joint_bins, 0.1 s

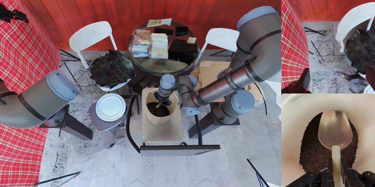R joints 5 -104 -137 -30 90 136, 92 -153 -13, 0 0 -100, -66 -75 0, 14. L joints -46 -54 -110 -84 70 41, 380 615 439, 49 -1 -87, -2 -100 0, 87. Camera -317 -15 1004, 43 0 -90, -1 -100 -1

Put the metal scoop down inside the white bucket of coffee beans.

128 115 128 141 128 128 0 128 128 128 128 128 128 255
